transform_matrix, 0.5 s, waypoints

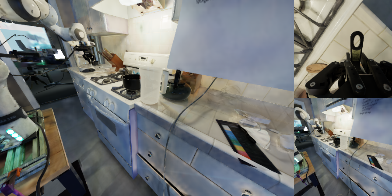R 571 497 142, 15 10 -98, -65 76 -2, 26. Camera 203 -699 312, 64 60 -48, 69 -72 2
matrix: -0.749 -0.647 0.145 0.571 -0.639 0.763 0.103 0.497 -0.177 -0.016 -0.984 0.142; gripper: 0.026

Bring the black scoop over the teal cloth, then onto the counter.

matrix: -0.731 -0.678 0.079 0.536 -0.675 0.735 0.062 0.557 -0.101 -0.008 -0.995 0.060; gripper: 0.000
